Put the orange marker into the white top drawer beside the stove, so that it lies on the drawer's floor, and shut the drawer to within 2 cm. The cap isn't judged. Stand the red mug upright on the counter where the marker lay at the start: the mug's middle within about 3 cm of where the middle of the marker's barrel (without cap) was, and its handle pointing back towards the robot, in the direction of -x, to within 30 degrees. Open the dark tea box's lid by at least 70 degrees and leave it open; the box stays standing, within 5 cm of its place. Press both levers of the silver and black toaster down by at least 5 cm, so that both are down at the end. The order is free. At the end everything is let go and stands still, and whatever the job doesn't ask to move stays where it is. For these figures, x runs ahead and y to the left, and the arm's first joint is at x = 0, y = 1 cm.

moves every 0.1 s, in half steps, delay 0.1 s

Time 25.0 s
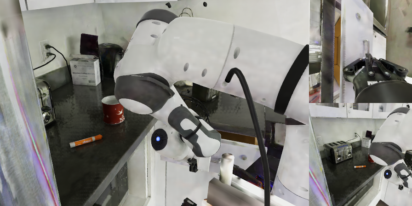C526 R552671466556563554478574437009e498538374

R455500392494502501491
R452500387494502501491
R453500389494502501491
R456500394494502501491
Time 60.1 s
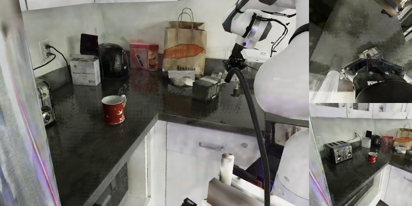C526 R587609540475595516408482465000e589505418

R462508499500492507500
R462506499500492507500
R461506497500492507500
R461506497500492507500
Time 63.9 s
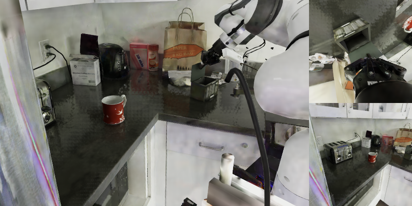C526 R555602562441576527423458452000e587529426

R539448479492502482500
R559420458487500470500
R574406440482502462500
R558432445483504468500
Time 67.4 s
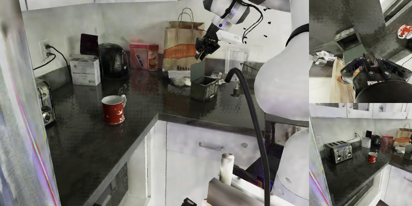C526 R550587550458589520416471453029e582505419

R453498432495502487515
R452500431494504485515
R443502427494504485512
R454502439496504486500
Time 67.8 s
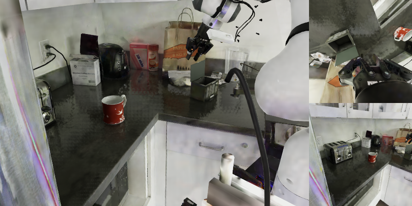C526 R541586543462591518415474454044e577498415

R450504439496504486500
R449506437495504484500
R441508435495502484500
R454506446497502488500
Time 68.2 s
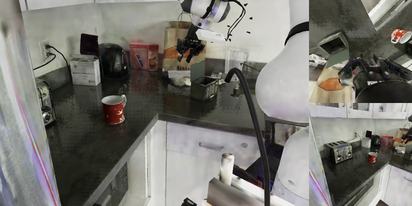C526 R531587536467593516414477454045e572494412

R451508448497502488500
R450512446496504486500
R440516442496504486500
R454512453497504488500
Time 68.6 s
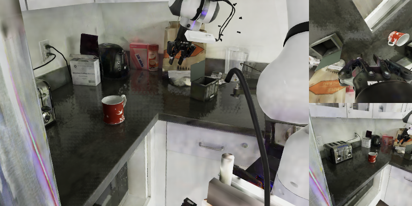C526 R521588530472595514413481454045e568492410

R450512451497504488500
R448514452497504488500
R439516448496502486500
R453512456498502489500
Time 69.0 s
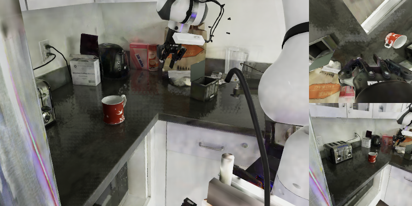C526 R511591524476596513412484454045e562491408

R450512455498502489500
R448514454499502487500
R440516449498504485500
R452512458498504489500
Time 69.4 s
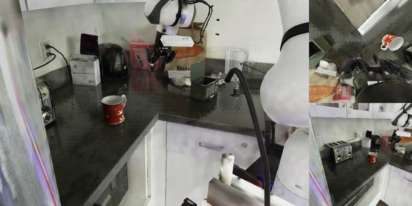C526 R501593519481597512412488454045e557491407

R449514456498502489500
R449518456497502488500
R439522452496502486500
R453520460496502489500
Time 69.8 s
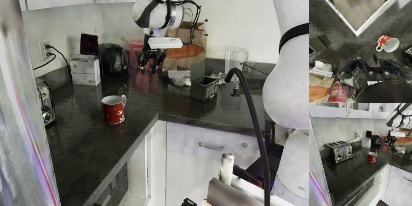C526 R491594513485598511411492454045e552491405

R447524462496502489500
R445526463495502487500
R435530461494502485500
R447524473496502489500
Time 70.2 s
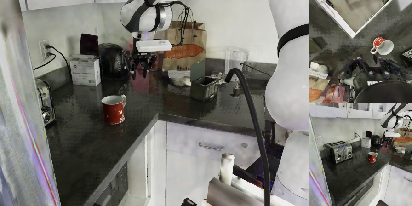C526 R482596506489599510411495454045e547492404

R441526475497502488500
R440528473496504486500
R431532469495504484500
R445526477496502489500
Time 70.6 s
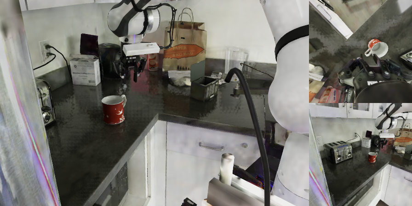C526 R472599501494600508411498454045e542494403

R440530477497502488500
R439532476497502488500
R434532474496502486500
R443528478497502488500
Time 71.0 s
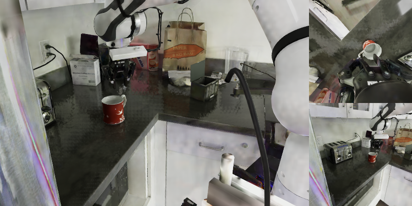C526 R463603496499600506411502454045e536499403

R448526482498502489500
R458524488498502489500
R463522489498502489500
R469520491499502491500
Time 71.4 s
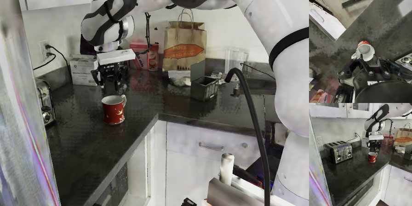C526 R455606491502600505412504453045e530504403

R473518493498504492500
R478516494498504492500
R481514495499502494500
R484514496500502493500
